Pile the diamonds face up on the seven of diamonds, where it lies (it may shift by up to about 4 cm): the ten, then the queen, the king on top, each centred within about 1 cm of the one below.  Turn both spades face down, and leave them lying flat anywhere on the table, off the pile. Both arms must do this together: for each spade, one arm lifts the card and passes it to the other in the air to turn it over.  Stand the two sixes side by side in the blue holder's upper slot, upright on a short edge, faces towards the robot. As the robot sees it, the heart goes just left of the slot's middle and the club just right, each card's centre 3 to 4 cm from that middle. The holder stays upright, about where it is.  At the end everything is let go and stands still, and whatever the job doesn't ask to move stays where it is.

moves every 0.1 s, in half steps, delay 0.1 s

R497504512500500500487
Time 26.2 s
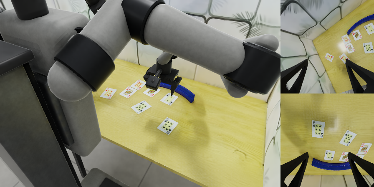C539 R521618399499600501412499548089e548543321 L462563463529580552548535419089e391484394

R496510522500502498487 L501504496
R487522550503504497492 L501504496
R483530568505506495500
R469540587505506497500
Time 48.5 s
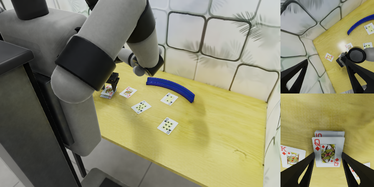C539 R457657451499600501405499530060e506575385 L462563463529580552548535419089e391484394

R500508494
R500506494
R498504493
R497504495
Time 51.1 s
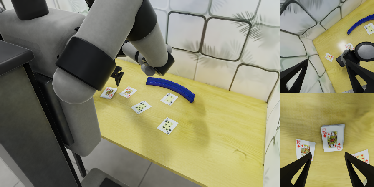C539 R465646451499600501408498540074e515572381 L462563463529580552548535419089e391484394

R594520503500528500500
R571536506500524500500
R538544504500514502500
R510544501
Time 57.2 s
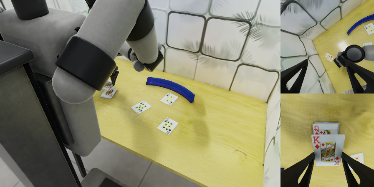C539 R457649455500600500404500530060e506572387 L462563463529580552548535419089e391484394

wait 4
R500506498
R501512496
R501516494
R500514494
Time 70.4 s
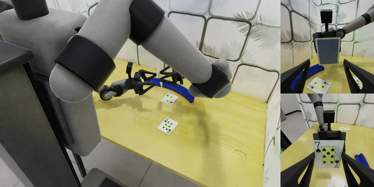C539 R522619430406531514515502599060e542566348 L518625432594468484484502401079e422584420

R498496500 L498504501
hold
hold
hold
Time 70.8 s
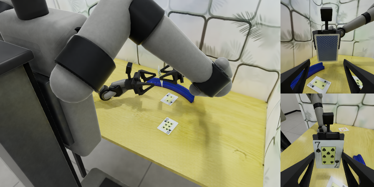C539 R522618431406530514515501599060e542565348 L517625432594469485484501401079e422584420

hold
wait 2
L512498495
L525496492
L520496493
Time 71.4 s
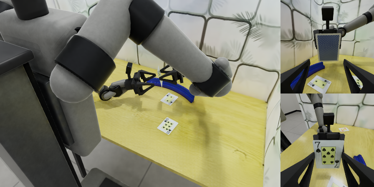C539 R522618431406530514515501599060e542565348 L518626433594469486485500401079e422584420

L525492490
L522496495
L522494495
L517492496
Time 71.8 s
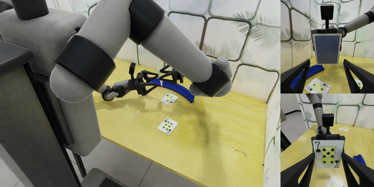C539 R522618431406530514515501599060e542565348 L521625431594469486485500401079e424584419

L515496498
L515496500
L519492499
L517492498
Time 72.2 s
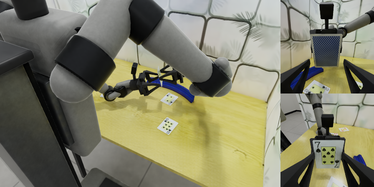C539 R522618431406530514515501599060e542565348 L524625430594469486485499401079e426584419

L513494499
L508498500502500500474
L506498501502500500474
L504498501502500500485
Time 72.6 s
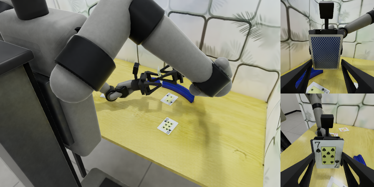C539 R522618431406530514515501599060e542565348 L525625430594469487486499401064e427584418

L505498497502502500494
L505496497502502499494
L505498497502502499494
L503498497
Le493502502
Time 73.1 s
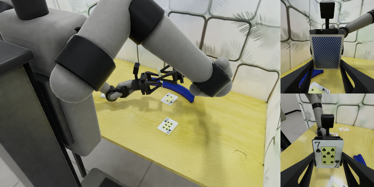C539 R522618431406531514515501599060e542565348 L526625430594469487486499401060e427584418

hold
hold
hold
hold
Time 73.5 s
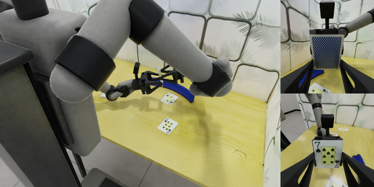C539 R523618431406531515515500599060e542565348 L526624430594469486486500401060e427584418

R498502500500500500521
R500500502500500500521
R502498499500498500514
R509498498
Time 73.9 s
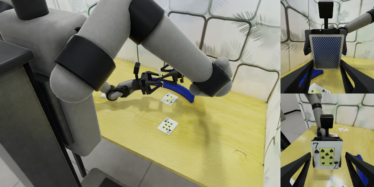C539 R522618431406530514515500599078e542565348 L526624430594469486485500401060e427584418

R517496496 L488504507500500502490
R526494496 L475508508
R536488497500510498500 L470518513504498524504
R540486496500516498500 L471524515508496541500
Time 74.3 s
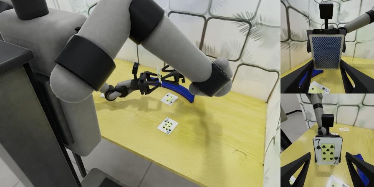C539 R524617431406530514515501599078e542565348 L524626430595472486485499401060e425582420

R549486494500522498500 L474516530511494554500
R551486493500526498500e514468470 L475512541512492559500
R539490493500522498500e512470476 L473514534513492563500
R529492493500514498500 L473516534511492563500
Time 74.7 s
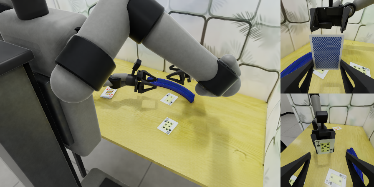C539 R532615430408530527529502596078e544562344 L519631432599511487487498401060e418564430

R516490500502508499500 L473514532509494562490
R508492502 L475514533509494562504
R502496500 L474516530509494562500
R502496499 L475518525507494562500
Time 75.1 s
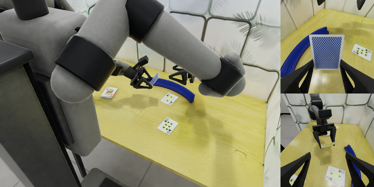C539 R534614430410530532534502594078e545560342 L513636438583555493492498400060e419544433

R504496499 L479516519504494563500
R504498499 L482516512505496561490
L484516514503496561490
L486514523503496561504
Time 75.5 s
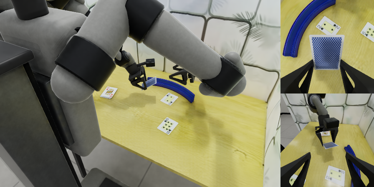C539 R535614430410530532534501594078e545559342 L506642441549587498498499400060e428534431

L489516520502496558500
L491522510500496558500
L498544500498498541500
L505568489495500526490
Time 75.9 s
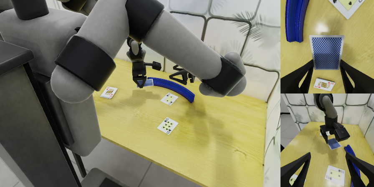C539 R535614430410530532534501594078e545559342 L501645448509600502502502400060e444535425

L502572486497500514490
L501564490499500504504
L502538492498500500517
L502516500500500500516
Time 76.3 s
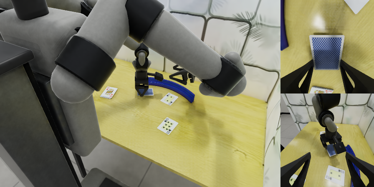C539 R535614430410530532534501594078e545559342 L501658446500600500503500400061e452546420

L502506499498502500512
hold
hold
L503500503
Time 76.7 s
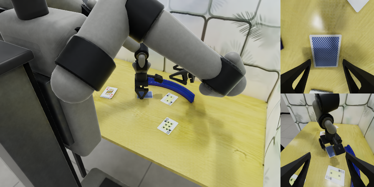C539 R535614430410530532534501594078e545559342 L501659445500600498502498400075e452548420

hold
hold
hold
hold
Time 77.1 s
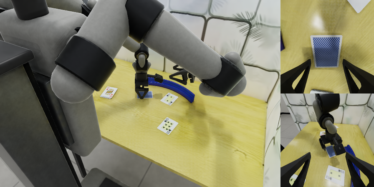C539 R535614430410530532534501594078e545559342 L501659446501600499502499400075e452548420

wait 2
R500504500498496493500 L501496504
R500508502495494486500 L502490507
R501516504491486469500 L503484511
R501522504488482458500 L504476516
R502524509486478449500 L504460516
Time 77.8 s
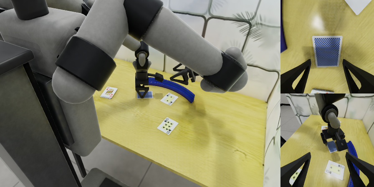C539 R535617429414544526528500596078e545556343 L502658447501600498502498400075e452546420

R499526510488474443500 L503446513
R497526512492470442500 L488426514
R497528514494468443500 L473416516
R499534512498464444500 L443422537
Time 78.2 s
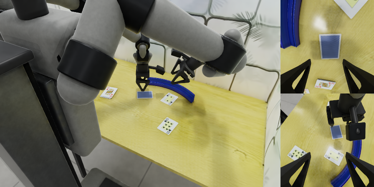C539 R536623430435576506510500599078e545549348 L502647449501600499500499400075e450538421

R499536512501458447500 L424434549
R497538512506452454500 L417446551
R497540512508448459500 L415454549
R497544512511444466500 L437464536
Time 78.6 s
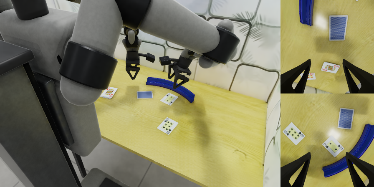C539 R537632431467594493480500598078e543547354 L488634457501600499501499400075e440525425

R497546512509442471500 L454472525
R499550510512442476500 L479486509
R501550511514442477500 L492496500
R499566506513446481500 L497500497
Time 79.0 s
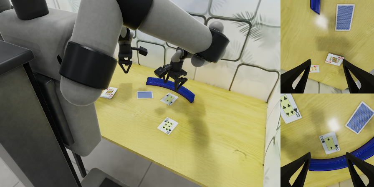C539 R537640434491599494441499581078e540550360 L481630462501600499502499400075e435520426

R498576508514450485500 L497500495
R497572503508472494500 L497500495
R498560500500494498500 L497500497
R500536502
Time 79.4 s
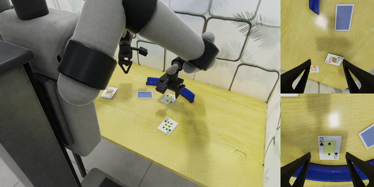C539 R537653434500600500421500561078e538557363 L481630461501600499502499400075e434520426

R499520506e493522502 Le490504506
R501512504e496516499 Le490504506
R502512500
R500510498
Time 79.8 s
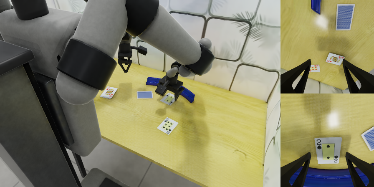C539 R537656435499600501422499562078e536561364 L481629462501600500501500400075e433519426

R500506498
R503504497
R504504499
R502502499
